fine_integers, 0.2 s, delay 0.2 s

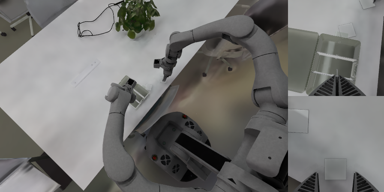R 482 -264 56, 0 0 -100, 50 -87 0, 60. L 544 13 124, 0 -31 -95, -98 -19 6, 1. Camera 308 199 1093, 18 -23 -96, -78 -63 0
48214,-26427,5578,30360,8075,78,5984,54439,1276,12390,22412,-18234,2909,62

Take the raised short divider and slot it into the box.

48156,-26408,5615,30387,8089,70,6114,54999,2717,12589,21547,-20553,2245,0
